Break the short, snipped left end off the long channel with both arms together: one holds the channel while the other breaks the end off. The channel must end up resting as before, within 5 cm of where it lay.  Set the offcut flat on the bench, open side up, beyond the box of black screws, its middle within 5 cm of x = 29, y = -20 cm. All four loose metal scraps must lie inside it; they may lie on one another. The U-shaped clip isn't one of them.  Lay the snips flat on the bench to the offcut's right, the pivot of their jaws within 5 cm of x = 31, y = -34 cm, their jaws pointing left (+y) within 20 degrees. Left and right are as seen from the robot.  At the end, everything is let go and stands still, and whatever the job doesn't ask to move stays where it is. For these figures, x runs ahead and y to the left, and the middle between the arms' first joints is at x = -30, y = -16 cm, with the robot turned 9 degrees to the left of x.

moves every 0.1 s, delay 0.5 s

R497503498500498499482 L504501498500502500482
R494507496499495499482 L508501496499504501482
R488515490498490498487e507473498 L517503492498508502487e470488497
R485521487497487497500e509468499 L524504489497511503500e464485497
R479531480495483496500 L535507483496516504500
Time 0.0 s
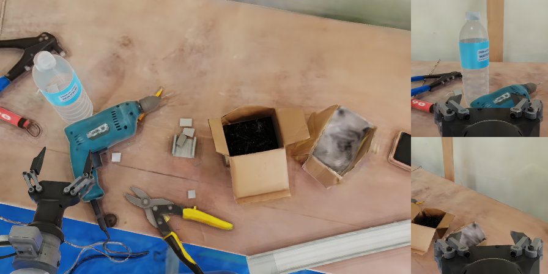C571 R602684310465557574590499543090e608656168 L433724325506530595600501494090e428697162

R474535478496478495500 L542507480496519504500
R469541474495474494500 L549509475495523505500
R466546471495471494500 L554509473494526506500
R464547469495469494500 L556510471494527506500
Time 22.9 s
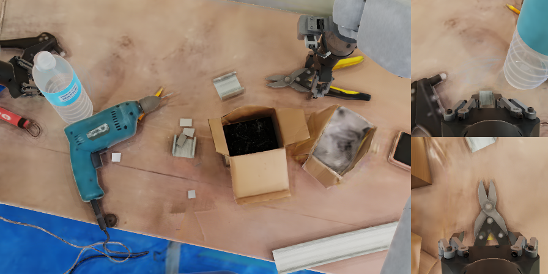C571 R562752372488599500502500600081e582617307 L415752368549586514527500404023e379664269

L497505497
L497505497
L497505497
L497505497
L497505497
L497505497
R500496501 L495502496
R500492501 L493499496
R501480501 L492492489
R502472500 L493485484
R504467501 L497477472
R504467499 L502472463
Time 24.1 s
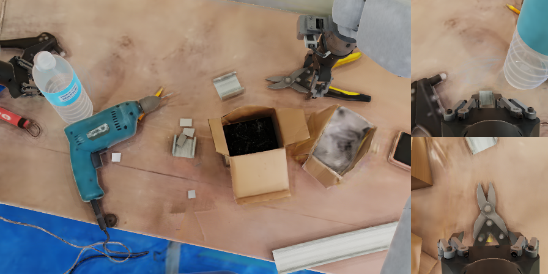C571 R562752372487599500501500600082e582616306 L415752368549586514527500404023e378664268

R503475499 L510471453501500499490
R502483500 L519471447
R502493499 L532472446
R503498499 L540472450501501499490
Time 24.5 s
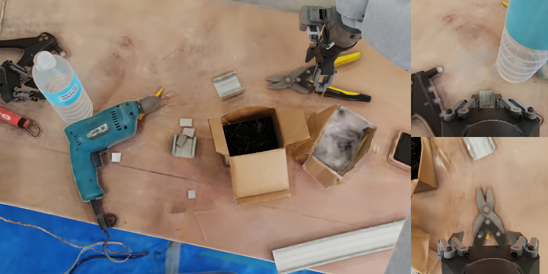C571 R562744372487599500501500600082e582611305 L411748362548587513528499404023e374662263

R503500499 L553477460
R502500499 L557482467501501498490
L566487480502501497490
R502501500 L566492488502500498490
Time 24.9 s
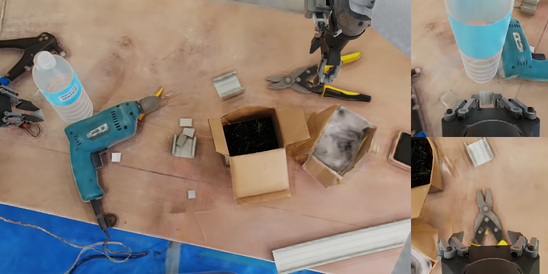C571 R562734372487599500501500600082e584606302 L414738344548587514530499405023e363655245

L570497501501501497490
L569500511501501496490
L564503524500500497490
L561504529
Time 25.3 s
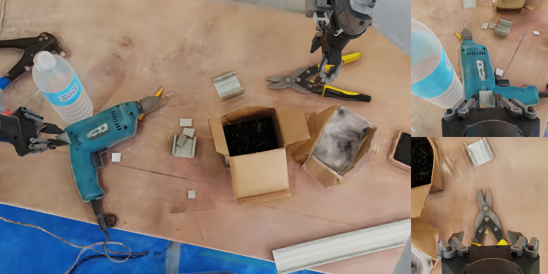C571 R562734372487599500501500600082e584605302 L433731329549586516531500405023e360651237

L556506536500499500490
L552508538
L551510540500499500490
L551510542500498500490
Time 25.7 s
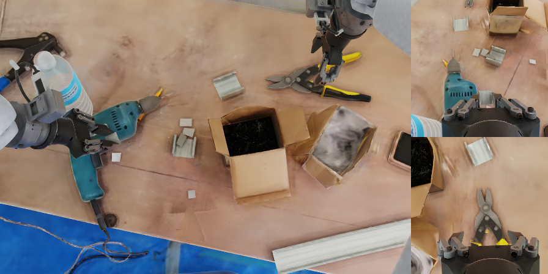C571 R563734372487599500501500600082e584605302 L460731331552584517532500405023e365658247

L551511543499498501490e550494550
L551511543499498502490e555493548
L548513542500497503490
L546515538500497504490
